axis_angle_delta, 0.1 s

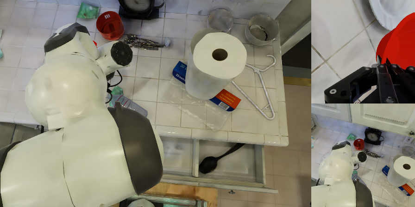R 591 265 91, 28 53 -80, 38 71 60, 3. Camera 227 -34 860, 26 3 -97, 10 -100 0

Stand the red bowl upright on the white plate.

position: 0.0 0.3 0.3; rotation: 0.17 0.30 -0.94 1.1; gripper: 0.0
